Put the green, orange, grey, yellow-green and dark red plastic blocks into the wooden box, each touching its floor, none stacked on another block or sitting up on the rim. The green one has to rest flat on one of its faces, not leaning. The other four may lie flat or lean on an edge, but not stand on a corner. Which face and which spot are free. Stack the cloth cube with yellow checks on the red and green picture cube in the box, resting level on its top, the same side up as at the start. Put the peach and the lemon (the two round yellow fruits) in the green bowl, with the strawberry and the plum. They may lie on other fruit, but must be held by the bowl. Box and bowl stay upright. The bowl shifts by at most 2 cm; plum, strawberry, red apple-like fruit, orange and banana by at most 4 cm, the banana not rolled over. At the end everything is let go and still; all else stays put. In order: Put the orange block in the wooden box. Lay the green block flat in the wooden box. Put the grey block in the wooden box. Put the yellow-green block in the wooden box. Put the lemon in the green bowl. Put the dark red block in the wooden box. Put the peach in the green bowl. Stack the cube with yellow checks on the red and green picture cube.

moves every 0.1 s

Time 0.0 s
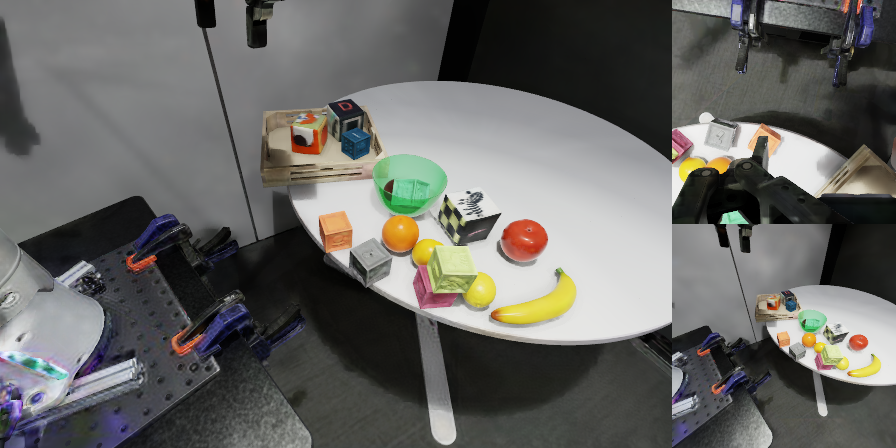C545 R470531352488599491424497565088e391438280

R506511503501496499500
R513522506502492497500
R518535507503487497500
R520543506502483497500
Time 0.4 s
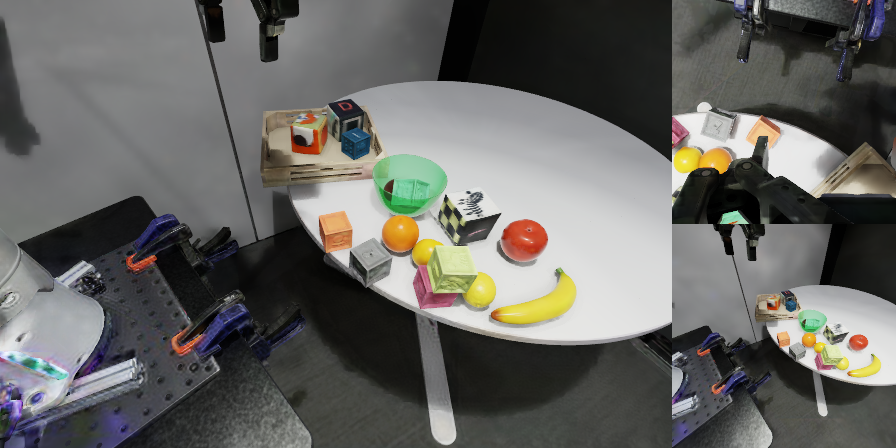C545 R473537353490599492420497560088e393437282

R519544504501483498500
R519544505501482498500
R519544506502482498500
R520544506502481498500
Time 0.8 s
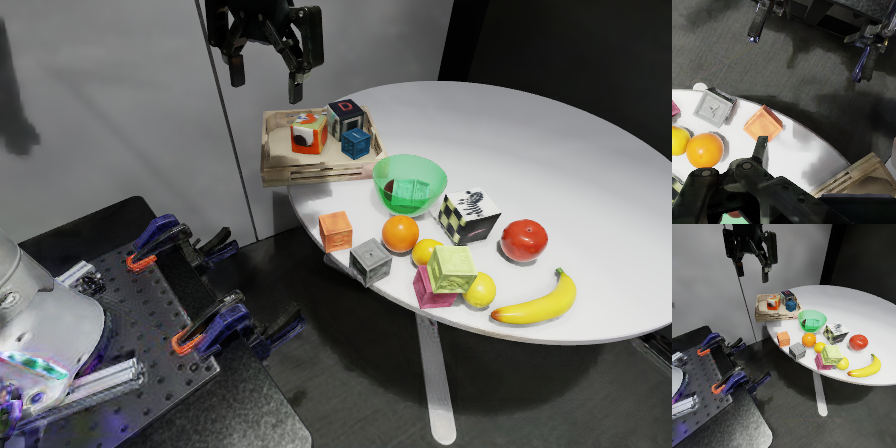C545 R478550355493599492411498546088e400436287

R520545505502481498500
R520546505502481498500
R520545506502481498500
R520546506502481498500
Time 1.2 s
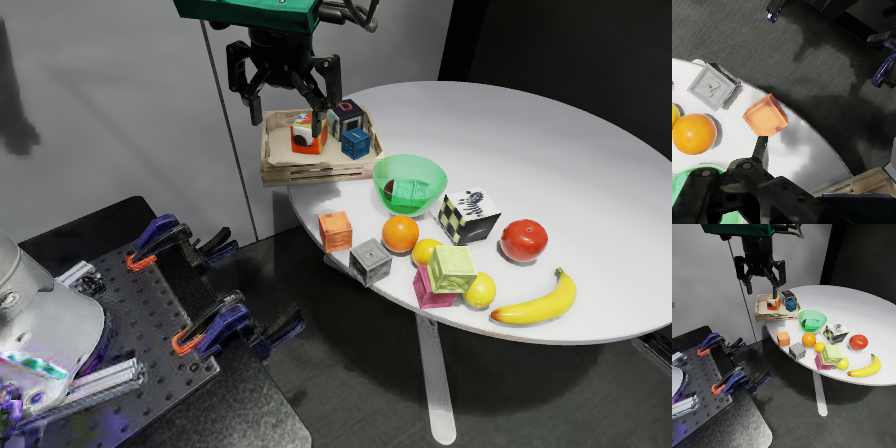C545 R483564356496600494405498530088e409435294

R520546506502481498500
R520545506502481498500
R521546506502481498500
R521546506502481498500
